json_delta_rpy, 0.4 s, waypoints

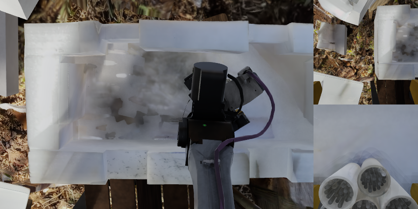R 381 -222 17, 22 -29 -93, -80 -60 0, 92. L 275 200 389, 48 2 -88, 1 -100 -1, 93. Camera 442 -113 869, -10 3 -99, 0 -100 -3

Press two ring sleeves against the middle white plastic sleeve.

{"right": {"position": {"x": -1.1, "y": 4.0, "z": 20.5}, "rotation": {"roll": 0.2, "pitch": 0.2, "yaw": -0.5}, "grip": 1.00}, "left": {"position": {"x": -0.1, "y": 0.3, "z": 0.1}}}
